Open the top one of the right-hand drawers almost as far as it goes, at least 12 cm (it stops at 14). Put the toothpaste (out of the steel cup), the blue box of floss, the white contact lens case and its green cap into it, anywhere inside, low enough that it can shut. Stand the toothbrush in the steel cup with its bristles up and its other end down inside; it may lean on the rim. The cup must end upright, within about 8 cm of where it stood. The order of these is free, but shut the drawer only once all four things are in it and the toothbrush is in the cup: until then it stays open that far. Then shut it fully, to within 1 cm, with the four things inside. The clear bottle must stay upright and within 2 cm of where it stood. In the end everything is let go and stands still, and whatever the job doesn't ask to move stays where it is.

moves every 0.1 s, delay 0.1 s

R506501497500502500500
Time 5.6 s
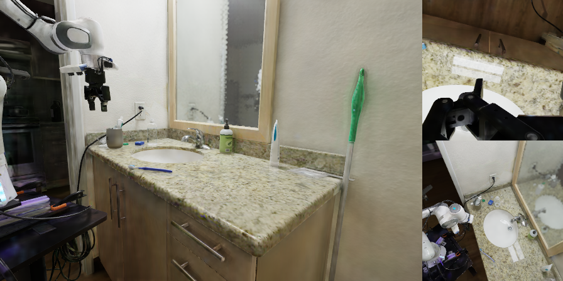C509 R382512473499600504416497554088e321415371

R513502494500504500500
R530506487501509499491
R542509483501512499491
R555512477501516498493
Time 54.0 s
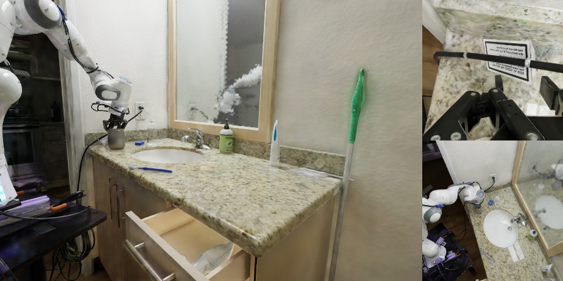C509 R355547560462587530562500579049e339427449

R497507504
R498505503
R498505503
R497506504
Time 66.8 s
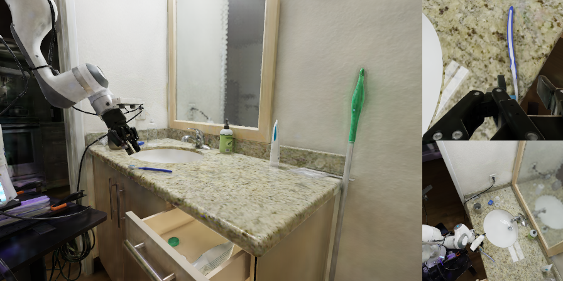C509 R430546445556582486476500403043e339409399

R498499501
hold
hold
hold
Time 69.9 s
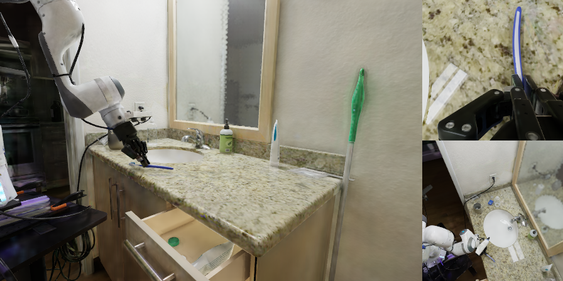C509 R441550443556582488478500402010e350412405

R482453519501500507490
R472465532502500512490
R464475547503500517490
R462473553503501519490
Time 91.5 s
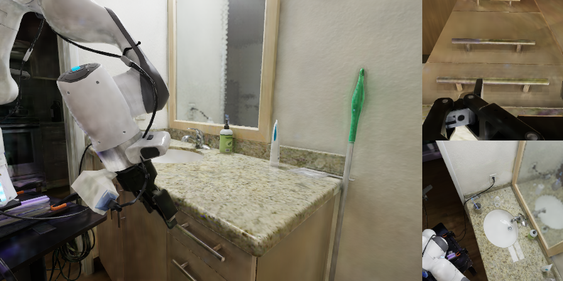C509 R474568366530591529430500572088e386428394

hold
hold
hold
hold
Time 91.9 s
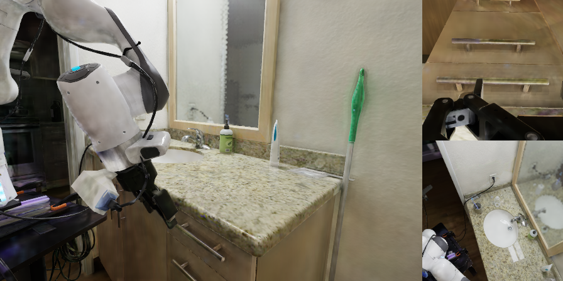C509 R474568366530591529430500572088e386428394

done
